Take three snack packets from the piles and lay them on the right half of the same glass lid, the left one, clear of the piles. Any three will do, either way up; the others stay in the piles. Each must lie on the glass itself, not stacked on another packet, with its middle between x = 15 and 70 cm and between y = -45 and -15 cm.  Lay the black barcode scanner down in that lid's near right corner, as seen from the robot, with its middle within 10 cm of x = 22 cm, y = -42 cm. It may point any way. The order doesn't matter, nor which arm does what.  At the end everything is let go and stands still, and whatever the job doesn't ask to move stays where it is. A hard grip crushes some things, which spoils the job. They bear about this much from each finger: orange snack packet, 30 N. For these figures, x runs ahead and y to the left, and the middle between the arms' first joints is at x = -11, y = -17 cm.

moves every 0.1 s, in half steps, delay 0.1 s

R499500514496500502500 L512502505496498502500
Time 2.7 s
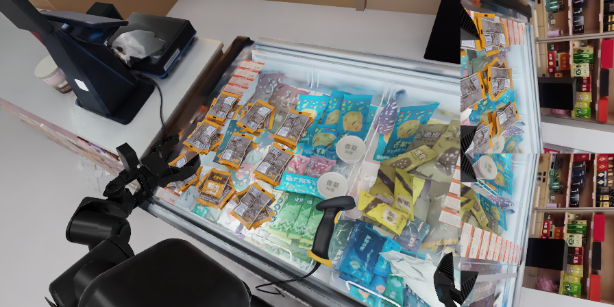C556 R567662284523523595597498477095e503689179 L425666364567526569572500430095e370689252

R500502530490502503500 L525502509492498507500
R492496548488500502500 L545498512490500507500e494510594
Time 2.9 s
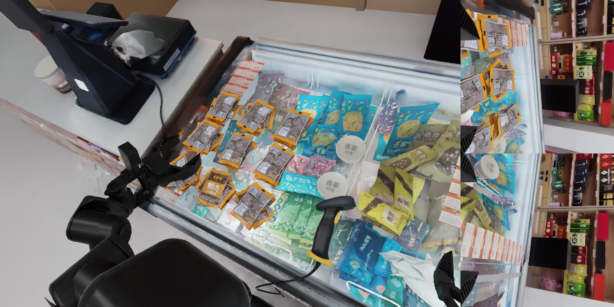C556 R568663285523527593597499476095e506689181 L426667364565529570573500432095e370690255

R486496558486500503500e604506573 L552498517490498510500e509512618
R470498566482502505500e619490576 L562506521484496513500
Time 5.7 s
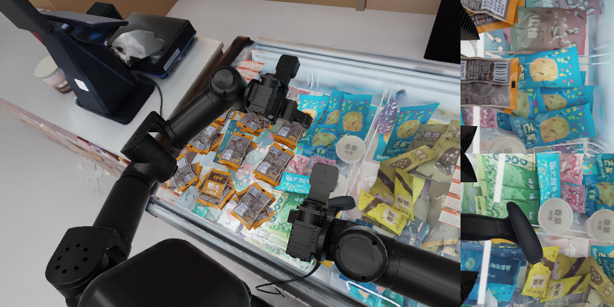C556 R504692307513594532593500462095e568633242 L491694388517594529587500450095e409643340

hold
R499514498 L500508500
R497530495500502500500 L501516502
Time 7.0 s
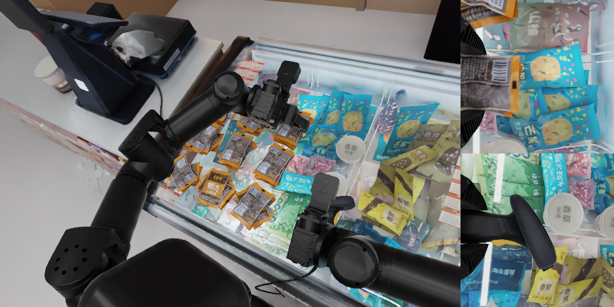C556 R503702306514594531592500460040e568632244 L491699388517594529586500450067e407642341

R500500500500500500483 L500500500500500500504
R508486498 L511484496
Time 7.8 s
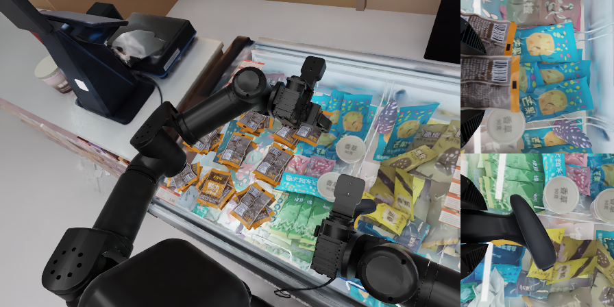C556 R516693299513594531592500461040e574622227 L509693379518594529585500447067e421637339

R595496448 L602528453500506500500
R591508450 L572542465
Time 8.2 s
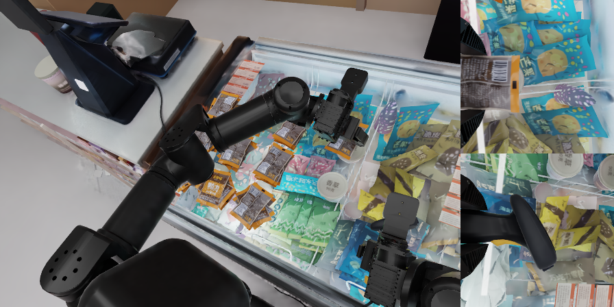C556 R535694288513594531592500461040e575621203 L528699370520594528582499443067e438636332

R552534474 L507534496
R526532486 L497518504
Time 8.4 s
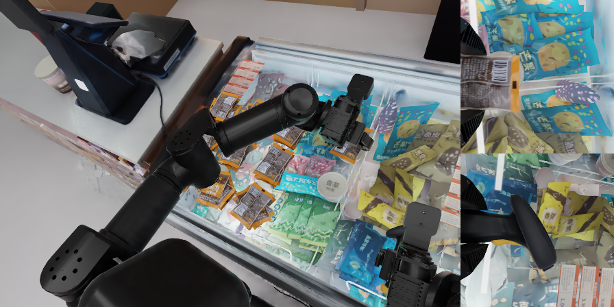C556 R542697285514594532592500461040e574621196 L530703369520594528582500443067e441636330

R513526491 L498506501
R504514498 Le499490503
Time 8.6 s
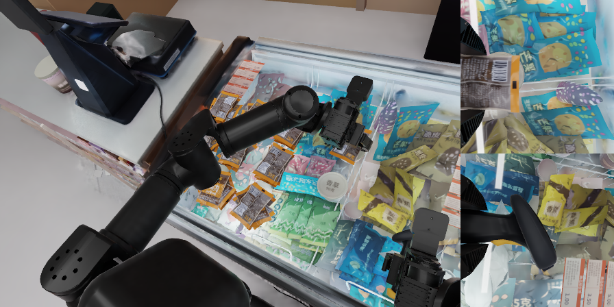C556 R544700284514594531592500461040e573622194 L530704369519594528583500444067e441637330

R502504499 Le499490503
L498498505
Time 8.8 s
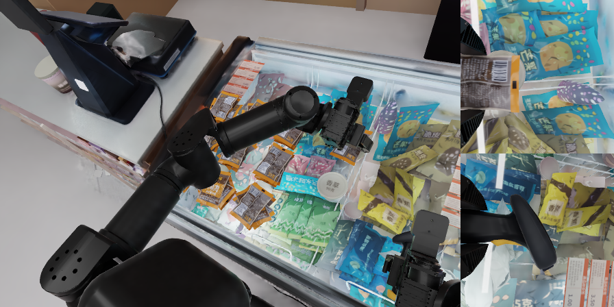C556 R544701283514594531592500460040e573622193 L530705369519594527583499444067e441636330

hold
hold
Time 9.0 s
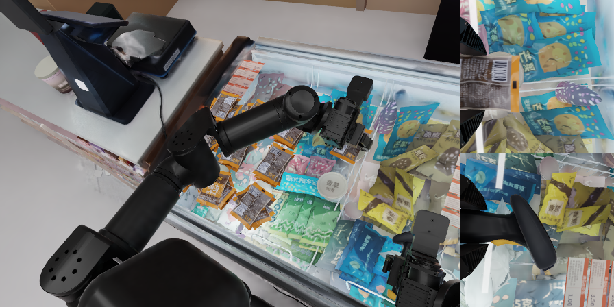C556 R544701283514594531592500460040e573622193 L530704369519594528583500444067e441636330

hold
R501500502500500500540 L500500500500502500529
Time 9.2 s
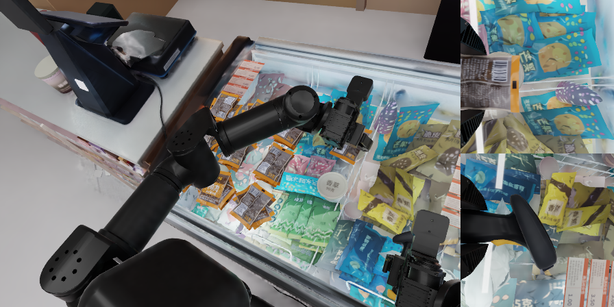C556 R544701283514594531592500460040e573622193 L530704369519594528583500444067e441636330

R501498502500500500540 L500500500500502500529
R500498500500500500540 L494486501500500500524
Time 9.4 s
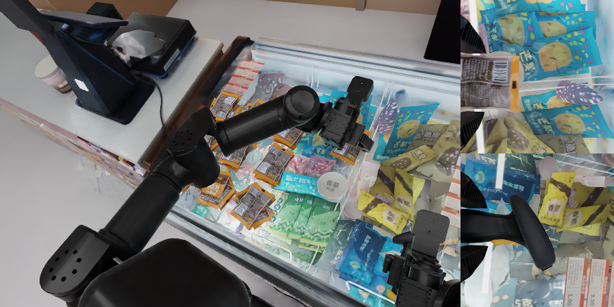C556 R544701283514594531592500460054e573622193 L530704369519594528582500443078e441636330

R500500500500500500531 L488472500500500500510
R500486500500500500518 L467460493
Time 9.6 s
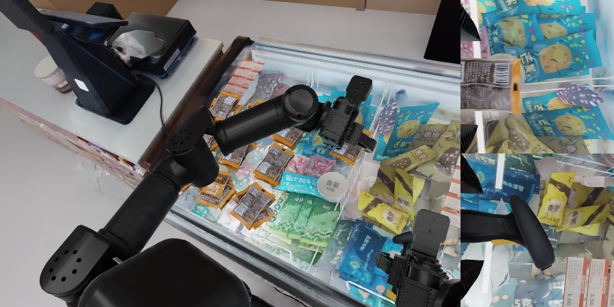C556 R544701283514594531592500460080e573622194 L529703369519594528583500444094e440636331

R500472500500500500510 L445456487
R504448500 L411466478499504498500
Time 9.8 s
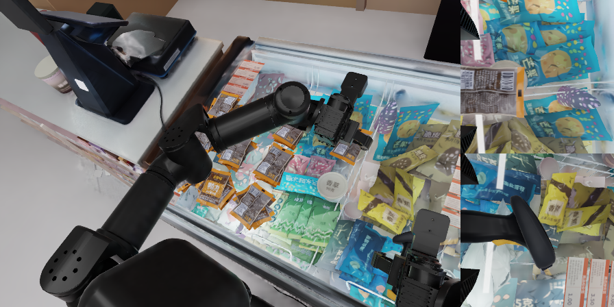C556 R544700283513594530592500460093e573622193 L524699369518594528583501444095e434636334

R510430497 L391472471499506498500e365502544
R517420498 L377486471502508499500e359494534
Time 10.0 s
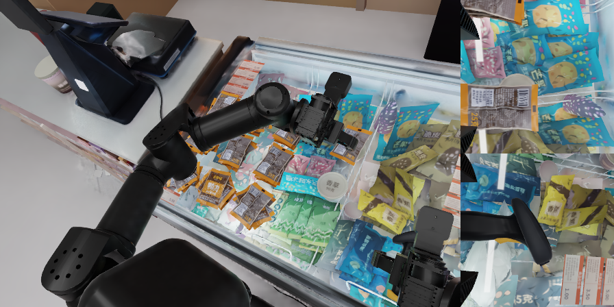C556 R544694282513595530592500460095e573621192 L514695367519594527582500443095e422637339

R523420497 L374492473503508501500
R523438497 L381504469500506500500
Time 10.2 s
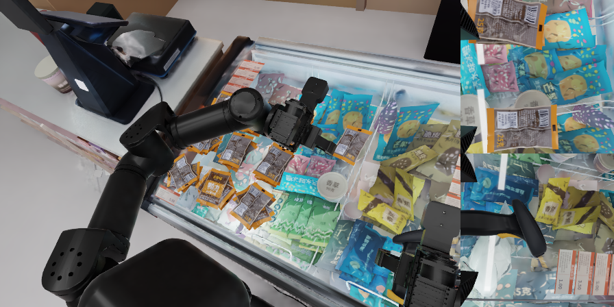C556 R546686281513595530592500461095e572619190 L501694365520594528581500442095e407637342

R521454497 L384510472500506500500
R512478498 L404518475e399486491
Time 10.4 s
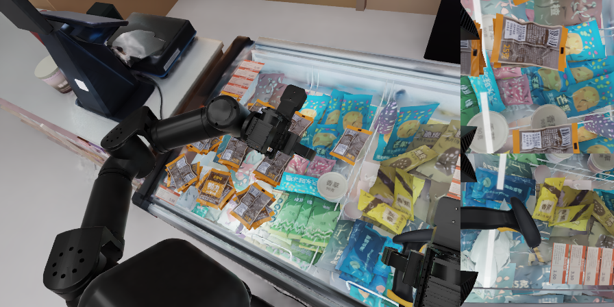C556 R548681281513594530592500460095e572619189 L488694362520594528580501440095e395637342

R507492501 L425522479e421482488
L454522486
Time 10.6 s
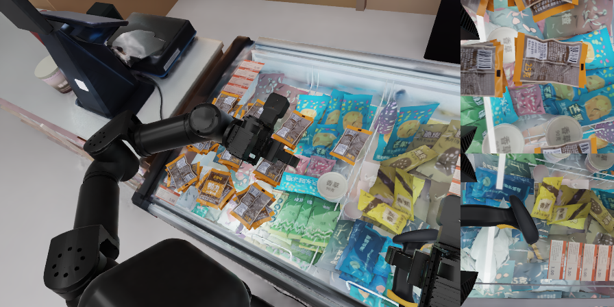C556 R549679281514594531592500460095e571618188 L479696360520594527580500440095e385637341

L477522492
L493516492
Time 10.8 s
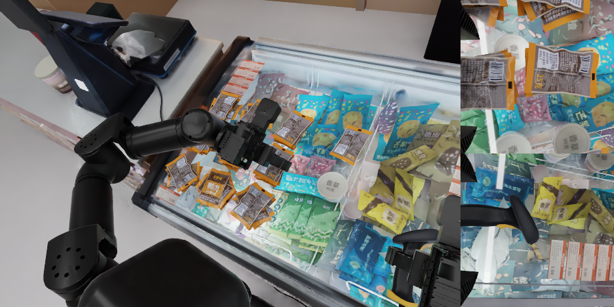C556 R549679281514594531592500460095e571618188 L475698359520594528580501439095e380636340

L498508496
hold
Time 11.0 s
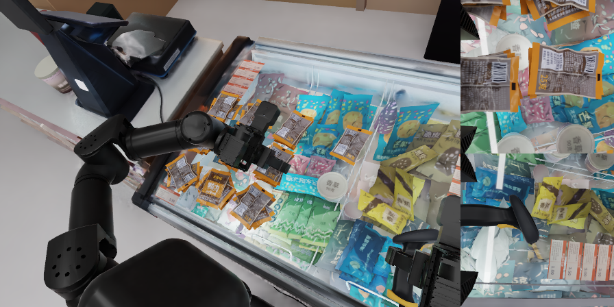C556 R549679281514594531592500460095e571618188 L474699359520594527579501439095e380636339

hold
L503502496500500500488
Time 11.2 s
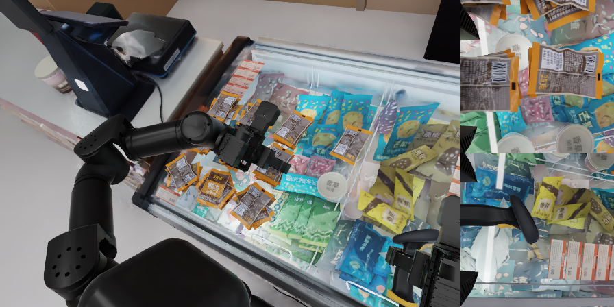C556 R549679281514594531592500460095e571618188 L474699359520594527579501439095e380636339

L503502496499500498488
L503500496499500498466
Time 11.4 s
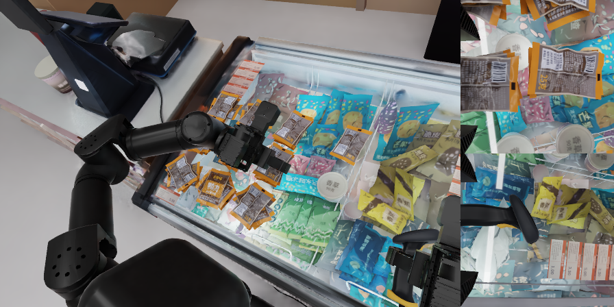C556 R549679281514594531592500460095e571618188 L474700359520594527580500439091e380637339

L500500500500500500471
L500500500500500500480
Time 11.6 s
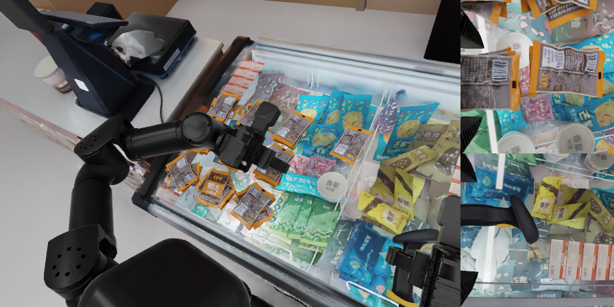C556 R549679281514594531592500460095e571618188 L475700359521594527579500439074e380637339

L500500500500500500493
L500500500500500500493
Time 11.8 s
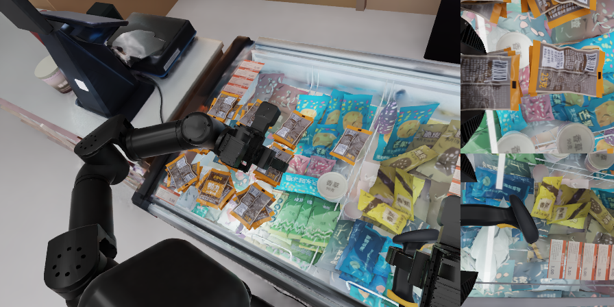C556 R549679281514594531592500460095e571618188 L475700359521594527579500439067e380637339

L500500500500500500493
L511484496
L522468490
L554462478e544476515
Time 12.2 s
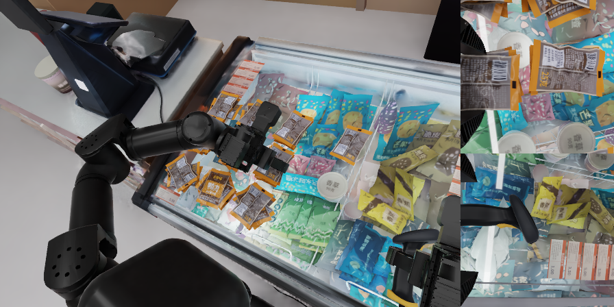C556 R549679281514594531592500460095e571618188 L476698358520594527579500439067e381636340

L576466468e567474518
L596482455
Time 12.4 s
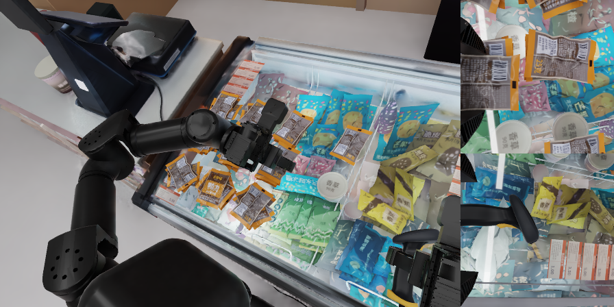C556 R549679281514594531592500460095e571618188 L482694355521594527580500440067e387634341

L609496450
L610516447
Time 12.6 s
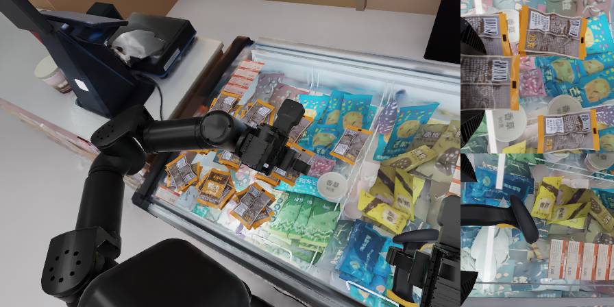C556 R549679281514594531592500460095e571618188 L492693350521594527580500439067e396634343

L603528451e607496492
L576542463e581492490
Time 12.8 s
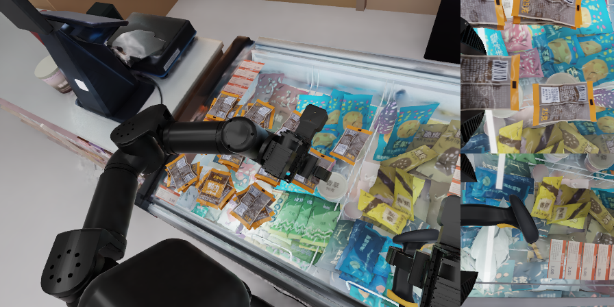C556 R549679281514594531592500460095e571618188 L504695345521594527579500439067e407634342

L553546476
L526542493
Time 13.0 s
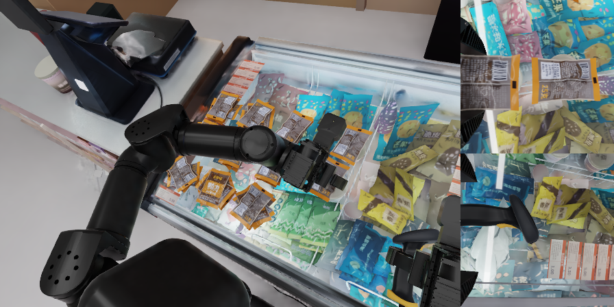C556 R549679281514594531592500460095e571618188 L511699341521594527579500439067e415634341

L511534494
L503518501e507488501
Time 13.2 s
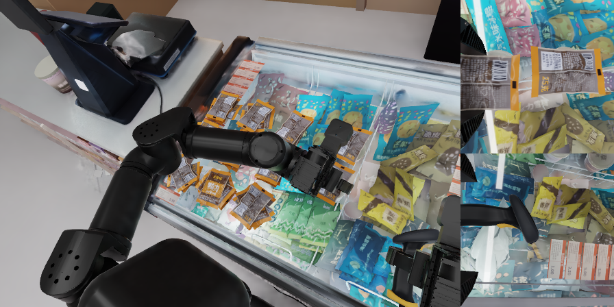C556 R549679281514594531592500460095e571618188 L513703340521594527579500439067e418635341

L502506499e505484502
L502496504
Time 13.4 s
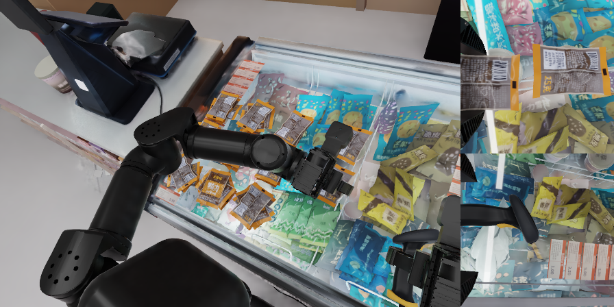C556 R549679281514594531592500460095e571618188 L513705340521594527579500439067e418635341

L502498499
hold
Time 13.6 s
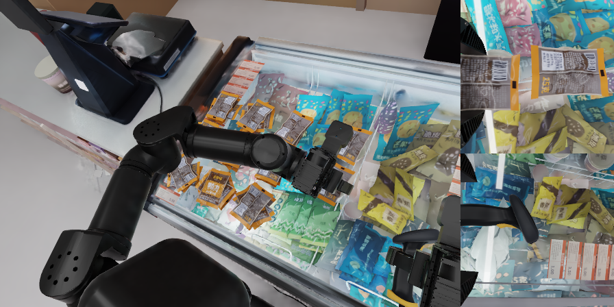C556 R549679281514594531592500460095e571618188 L513705340521594527579500439067e418634341

L500500500500500500529
L502500499500500500529
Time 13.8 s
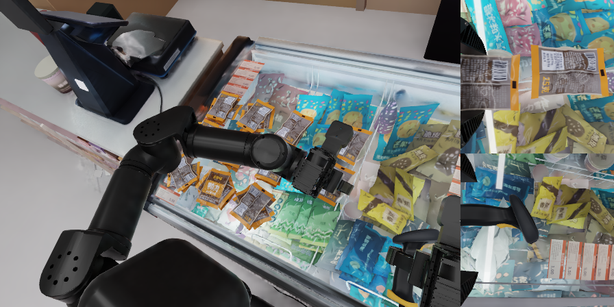C556 R549679281514594531592500460095e571618188 L513705340521594527579500439069e418634341

L495486498500500500523
L486472496500500500510e490466507
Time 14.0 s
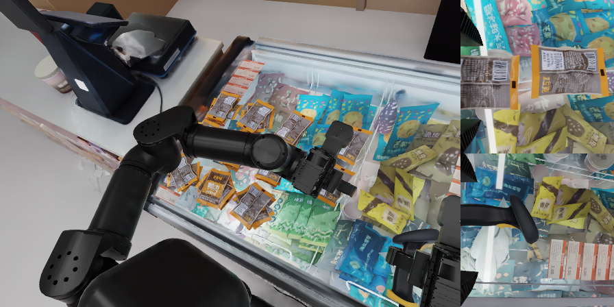C556 R549679281514594531592500460095e571618188 L513704340521594527579500439089e418633341

L462462493e464456513
L438460491
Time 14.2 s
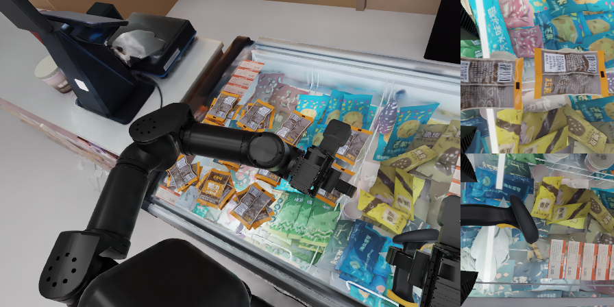C556 R549679281514594531592500460095e571618188 L511701339521594527580500439096e416630342

L404468482500504500500
L385474474500506500500
